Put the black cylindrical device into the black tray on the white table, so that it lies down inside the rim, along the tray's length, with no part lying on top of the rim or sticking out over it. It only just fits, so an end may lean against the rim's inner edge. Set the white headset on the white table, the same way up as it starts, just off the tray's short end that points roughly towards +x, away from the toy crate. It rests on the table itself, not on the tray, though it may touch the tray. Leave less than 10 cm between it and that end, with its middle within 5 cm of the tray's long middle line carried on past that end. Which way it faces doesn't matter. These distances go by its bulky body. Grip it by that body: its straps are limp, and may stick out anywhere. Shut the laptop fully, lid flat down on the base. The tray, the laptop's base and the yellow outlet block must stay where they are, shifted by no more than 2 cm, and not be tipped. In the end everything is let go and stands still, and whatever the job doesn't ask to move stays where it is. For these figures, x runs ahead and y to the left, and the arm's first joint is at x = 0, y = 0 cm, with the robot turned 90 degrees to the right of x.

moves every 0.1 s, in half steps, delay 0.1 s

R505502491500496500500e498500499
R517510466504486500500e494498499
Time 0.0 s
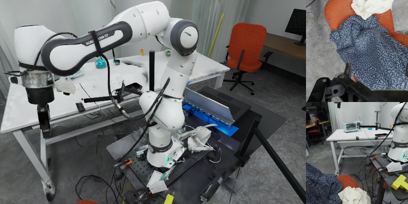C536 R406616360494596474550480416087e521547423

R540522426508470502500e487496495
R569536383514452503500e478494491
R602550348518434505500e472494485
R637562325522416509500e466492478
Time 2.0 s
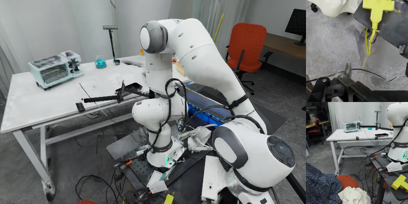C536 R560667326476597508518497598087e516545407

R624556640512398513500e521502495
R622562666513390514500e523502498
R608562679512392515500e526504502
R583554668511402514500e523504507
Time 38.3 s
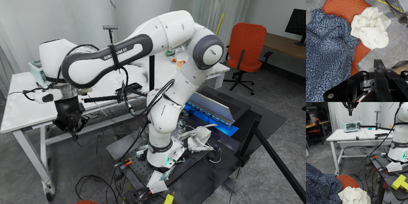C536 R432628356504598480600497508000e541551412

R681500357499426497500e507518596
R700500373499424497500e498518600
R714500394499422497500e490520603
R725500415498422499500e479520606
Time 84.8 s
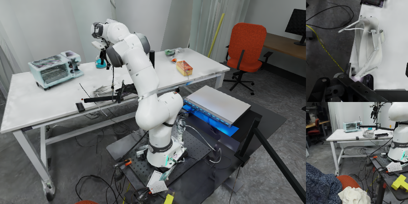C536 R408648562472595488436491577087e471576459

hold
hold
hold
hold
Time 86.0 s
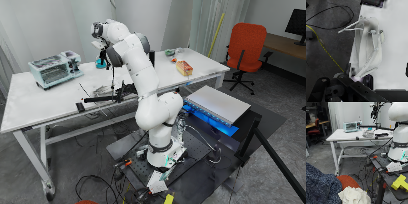C536 R408648562472595488436491577087e471576459

done
